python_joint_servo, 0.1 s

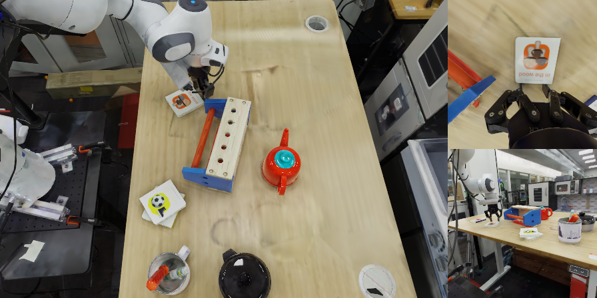R joints 18 22 6 -114 -4 136 -3, 555 244 10, -1 -2 -100, -49 87 -1, 56. Camera 588 -392 848, 3 45 -89, 100 -6 1
arm.servo_j([0.310, 0.386, 0.113, -1.988, -0.077, 2.377, -0.059])
arm.gripper.move(0.056)

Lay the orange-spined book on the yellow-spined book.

arm.servo_j([0.281, 0.207, 0.122, -2.252, -0.044, 2.478, -0.094])
